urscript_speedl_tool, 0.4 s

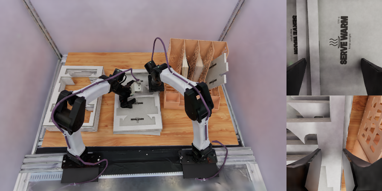R 88 864 517, 0 95 30, 100 -2 5, 34. L -58 863 459, 65 76 3, 6 -2 -100, 84. Camera 936, 1 87 49, 100 -2 0

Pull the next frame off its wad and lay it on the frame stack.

speedl(in_tool([0.005, 0.001, -0.013, 0.00, -0.01, 0.00]), a=5) # right
rq_move(255) # right
speedl(in_tool([0.009, -0.001, -0.009, 0.00, 0.01, 0.01]), a=5) # left
rq_move(0) # left
